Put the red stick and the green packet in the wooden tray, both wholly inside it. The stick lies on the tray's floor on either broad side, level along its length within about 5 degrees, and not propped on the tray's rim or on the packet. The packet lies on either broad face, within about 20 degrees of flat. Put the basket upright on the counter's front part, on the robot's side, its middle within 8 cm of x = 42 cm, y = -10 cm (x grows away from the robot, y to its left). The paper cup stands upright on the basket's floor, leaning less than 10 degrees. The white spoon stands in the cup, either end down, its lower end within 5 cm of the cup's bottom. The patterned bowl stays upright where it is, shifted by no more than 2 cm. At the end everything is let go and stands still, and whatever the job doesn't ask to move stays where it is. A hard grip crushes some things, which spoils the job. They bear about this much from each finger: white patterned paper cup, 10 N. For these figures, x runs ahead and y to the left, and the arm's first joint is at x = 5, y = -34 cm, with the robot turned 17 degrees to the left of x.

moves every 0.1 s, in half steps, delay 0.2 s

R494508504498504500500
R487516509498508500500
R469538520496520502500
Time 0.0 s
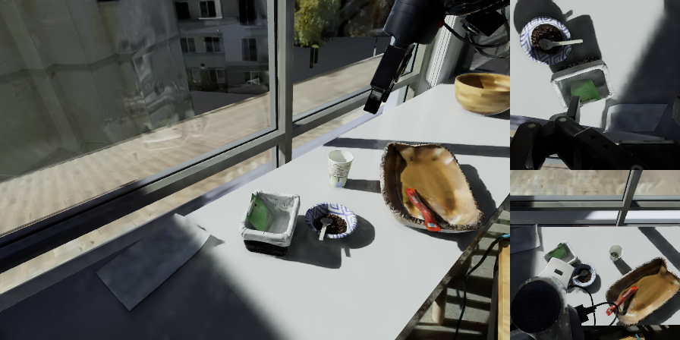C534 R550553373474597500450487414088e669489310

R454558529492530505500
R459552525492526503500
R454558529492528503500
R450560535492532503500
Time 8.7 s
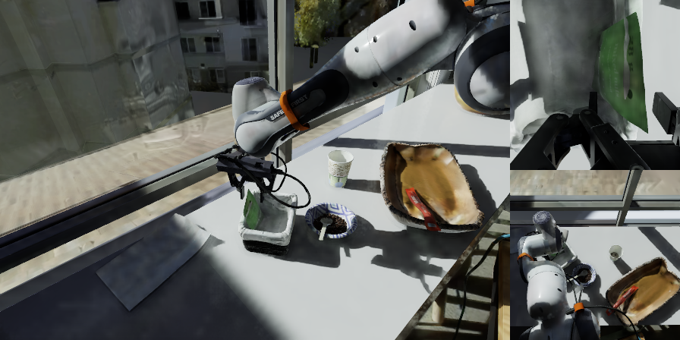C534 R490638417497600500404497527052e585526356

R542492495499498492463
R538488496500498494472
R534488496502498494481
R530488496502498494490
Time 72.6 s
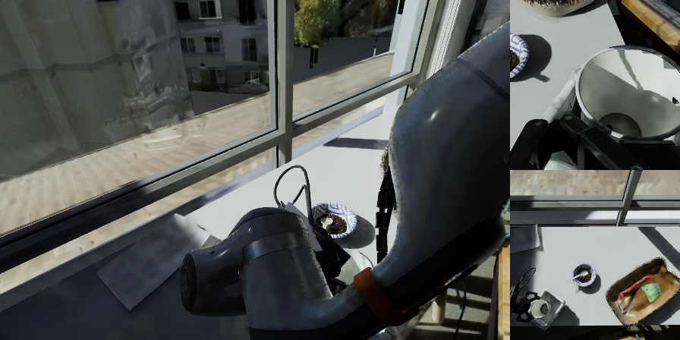C534 R541627339574555539549496413081e584516306

R496540502504502506500
R496540502504502506500
R496538504504502506500
R496532504504502506500
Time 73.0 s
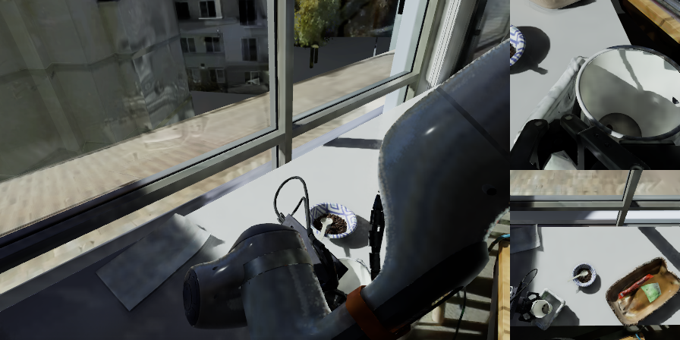C534 R541633339574555539549497413081e582520305

R496528504504500506500
R496528502506500506500
R496528502506500506500
R498528502504502506500e494506506
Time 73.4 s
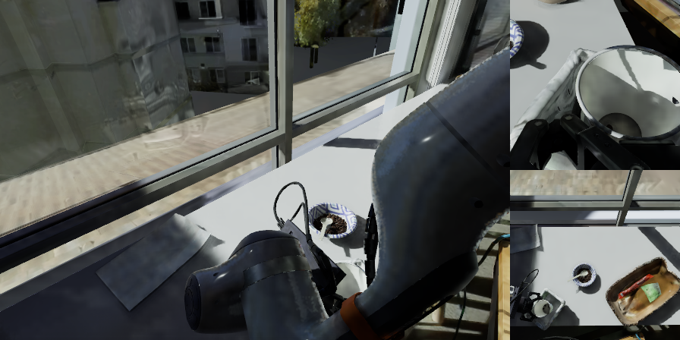C534 R541636339574555539549496413081e581522305

R498526504504502506500e494504506
R498520506505502508500
R497516508506500508500
R496512506506500506500
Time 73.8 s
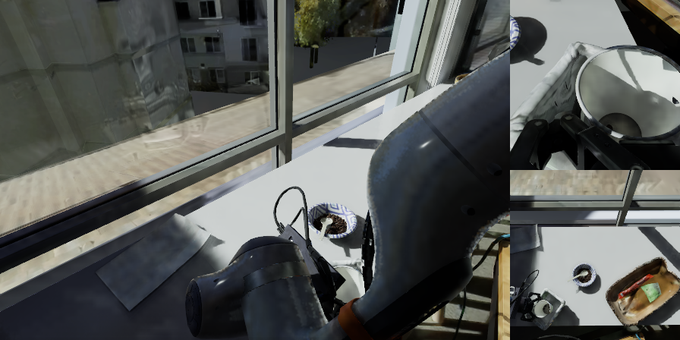C534 R541638339574555539549496413081e580523305

R498510504506500506500
R498510506506500506507
R498510506506500506507
R500508506504500504505
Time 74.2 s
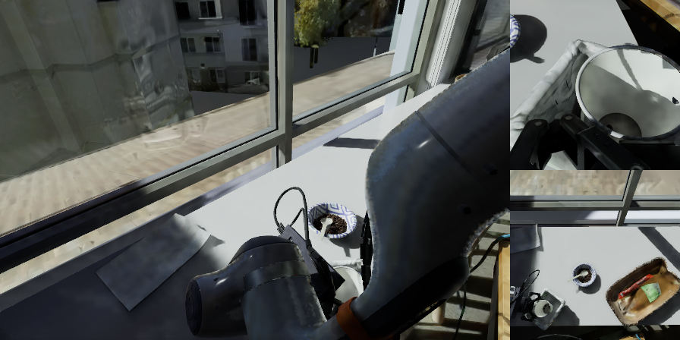C534 R541639339574555539548497413082e580523306

R502506506
R502502506
R504500506
R504498506
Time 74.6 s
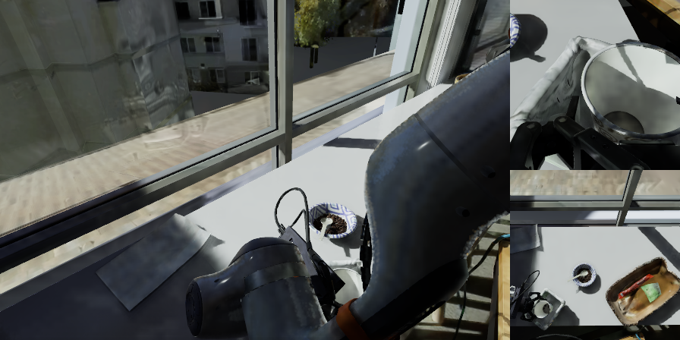C534 R540640339573556539548499412088e580523306

R504498504
R502496502
R502496500
R500496500
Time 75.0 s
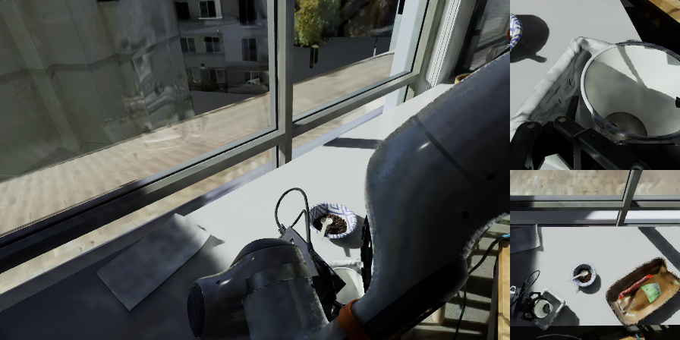C534 R541641340573556540548500412088e580523306

R500496498
R502496498
R502496496
R504496494
R505496492
R505498492
R505500492
R504500494
